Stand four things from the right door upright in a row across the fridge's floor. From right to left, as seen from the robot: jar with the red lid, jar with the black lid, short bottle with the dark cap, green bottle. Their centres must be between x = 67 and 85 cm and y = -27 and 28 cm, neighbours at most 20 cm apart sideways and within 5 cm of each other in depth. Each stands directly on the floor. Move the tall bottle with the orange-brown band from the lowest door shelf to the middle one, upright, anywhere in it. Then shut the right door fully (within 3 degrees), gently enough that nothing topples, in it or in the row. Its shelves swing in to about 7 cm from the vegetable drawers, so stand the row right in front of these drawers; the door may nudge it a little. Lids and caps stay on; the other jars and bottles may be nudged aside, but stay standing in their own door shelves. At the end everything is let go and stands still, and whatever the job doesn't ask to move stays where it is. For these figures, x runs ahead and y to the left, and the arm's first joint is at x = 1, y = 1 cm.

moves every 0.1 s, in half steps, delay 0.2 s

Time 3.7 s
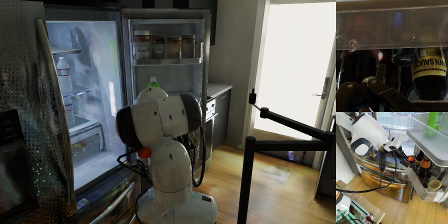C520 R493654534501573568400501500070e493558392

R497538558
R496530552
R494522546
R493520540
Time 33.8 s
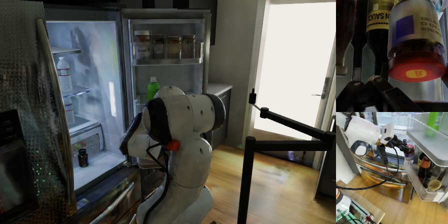C520 R474637535483551584402500480066e509558392

R486466427477492492490
R466486427473488492490
R461502439474488494490
R445518457480488494490
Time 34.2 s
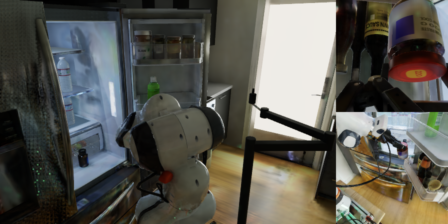C520 R473632524482561577403500477066e504562372

R436528477484486497490
R423542488484484497490
R436536497486488499490
R427536510488486501490
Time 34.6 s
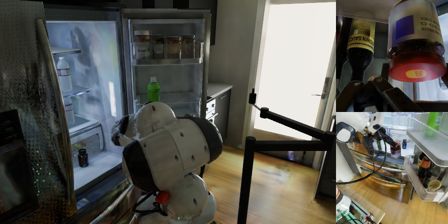C520 R466635516479569569405502469066e501566364

R418536521488486501490
R403540530488482499490
R419532534490486499490
R418532548492486499490
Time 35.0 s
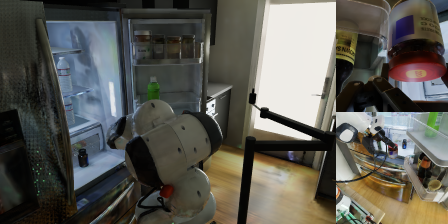C520 R457641514475573564407501462066e502564368

R415532557496484502490
R406534567498482502490
R421530560498486502490
R424532570498488502490
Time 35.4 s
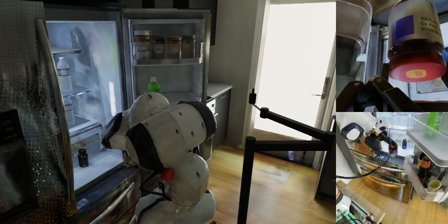C520 R447645516471576559411501455066e501560377

R425532578500488504490
R417532586502486504490
R430528575500490504490
R429532581500490504490
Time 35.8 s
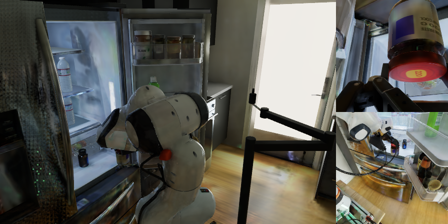C520 R438649522468577556414501449066e499558390

R429532587502490504490
R422532594504490506490
R435528581504494506490
R435532585504494506490
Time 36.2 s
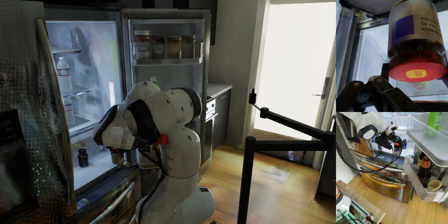C520 R430652530464576554418501443066e496557403

R433534589504492506490
R426536594504490506490
R437530581504494504490
R435534585504494504490
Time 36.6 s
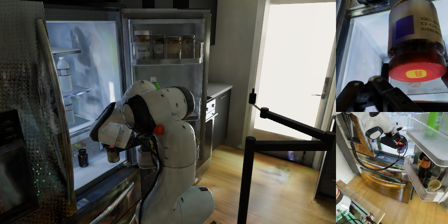C520 R422655538460575552421501439066e493559415

R431536587504494504490
R426538594506492504490
R439534581504494504490
R435540583504496504490
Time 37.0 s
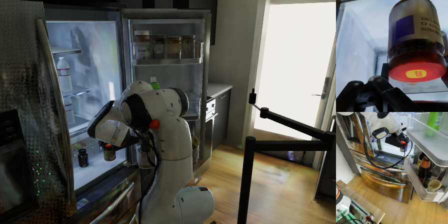C520 R415658547457574551424500435066e489562426

R433542587504496504490
R426544592504496504490
R420550596
R420554598
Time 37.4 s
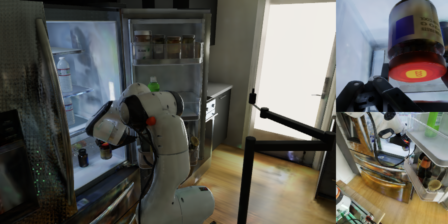C520 R407661556454573550426500433066e486567436

R424556592
R425560588
R429562583
R436560573
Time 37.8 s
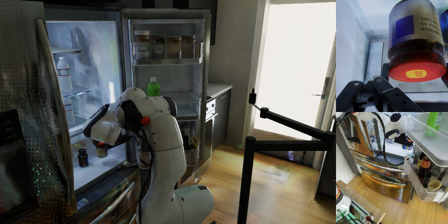C520 R399664566453572551427501431066e480574445

R445558566
R451554556
R458550549
R465548541
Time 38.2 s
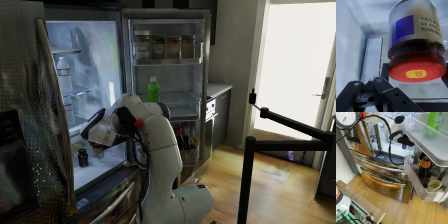C520 R391669574452571551427501431066e475581452

R471542534
R478538526
R484534519
R487538515
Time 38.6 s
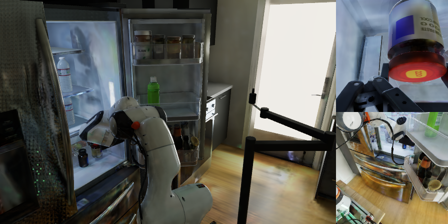C520 R388671578452571551427500431066e472586455

R489544511
R489550511
R489554511
R489550511
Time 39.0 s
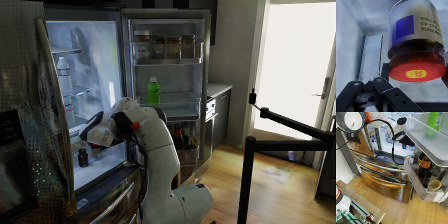C520 R387672579452571551427500431066e471587456

R489542511
R489536513
R487530513
R487530513
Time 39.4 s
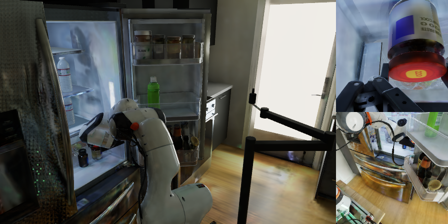C520 R388675578452572551427500431066e471588456

R489530511500502500514
R489526511500502500513
R491518509500502500513
R494514505500502500507
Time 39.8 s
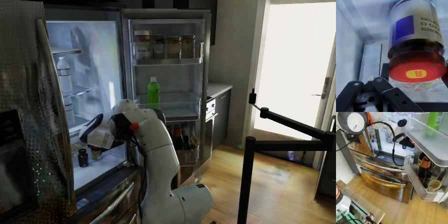C520 R387677579453572551427500431069e471589457

R498516502
R502518498
R504520498
R504518498
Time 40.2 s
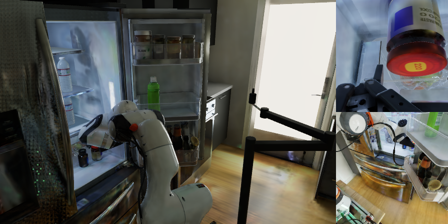C520 R386676580452571551427500432079e470591458

R504512498
R502504498
hold
hold
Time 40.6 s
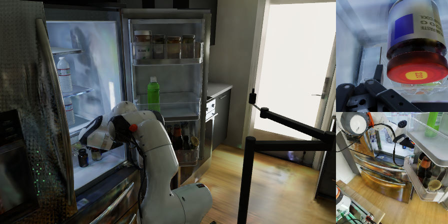C520 R386679580453572551427500432079e470591458

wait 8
R513480485
R526462472
R544442451
R560430433
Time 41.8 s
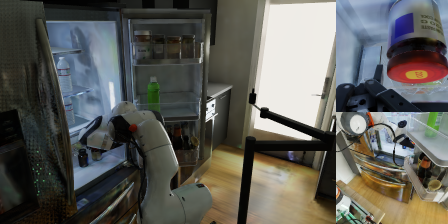C520 R386678580453572551426500432079e470590458

R569434417
R572442407
R572454403
R572464401
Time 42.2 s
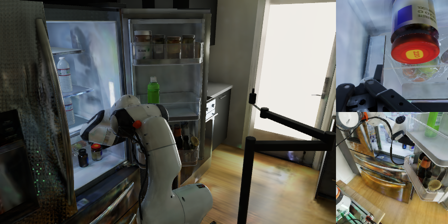C520 R392668575453571552426501433079e475582452

R572468399
R572468399
R557476420
R557474420
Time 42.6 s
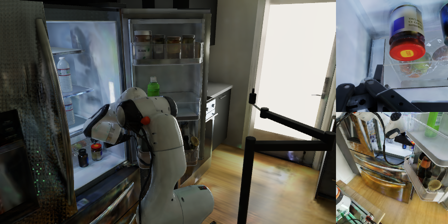C520 R400661565453571552425499433079e482572443

R559472420502498498500
R563470413
R554476430
R556472426
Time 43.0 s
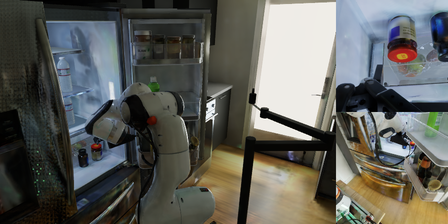C520 R407657555453571552425498434079e487566435

R556472422
R561468415
R548474426498494498500
R550472422498494498500
